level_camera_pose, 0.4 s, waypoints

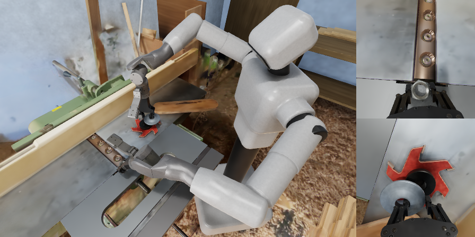R -162 691 678, 0 100 -1, -98 0 20, 32. L -240 722 418, -57 74 36, 53 0 85, 35. Camera 758, 0 72 69, 100 0 0
R459673419500600499402500520032 L440680355443574536553500585035

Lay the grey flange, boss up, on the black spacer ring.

R452675418501600500402501521000 L440681354443574536553499585000
